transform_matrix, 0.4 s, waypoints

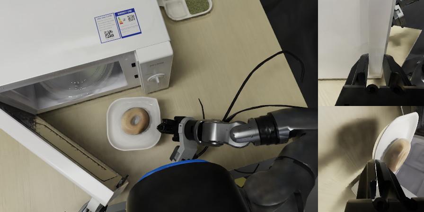R 202 -8 88, 33 63 -71, 17 70 70, 3. L 63 177 113, 62 -77 -14, -78 -63 -1, 21. Camera 109 22 708, 24 -6 -97, -26 -97 0
right matrix: -0.930 0.167 0.328 0.202 0.347 0.699 0.625 -0.008 -0.125 0.695 -0.708 0.088; gripper: 0.003
left matrix: 0.083 -0.780 0.621 0.063 -0.112 -0.626 -0.772 0.177 0.990 -0.005 -0.139 0.113; gripper: 0.021

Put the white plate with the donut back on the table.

right matrix: -0.916 0.201 0.348 0.187 0.385 0.689 0.615 -0.034 -0.117 0.697 -0.708 0.081; gripper: 0.000
left gripper: 0.000
